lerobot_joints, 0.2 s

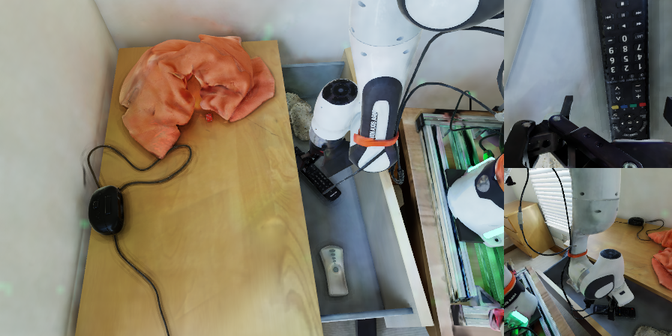R joints -20 49 -10 -143 -23 192 52, 323 -180 -167, -4 -4 -100, 84 54 -6, 85. Camera 483 290 695, 4 -45 -89, -100 -8 0
{"j1.pos": -20.0, "j2.pos": 48.7, "j3.pos": -10.0, "j4.pos": -143.3, "j5.pos": -22.9, "j6.pos": 191.9, "j7.pos": 52.3, "grip.pos": 100}

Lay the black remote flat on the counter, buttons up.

{"j1.pos": -19.9, "j2.pos": 48.6, "j3.pos": -9.9, "j4.pos": -143.7, "j5.pos": -22.9, "j6.pos": 192.1, "j7.pos": 53.1, "grip.pos": 100}
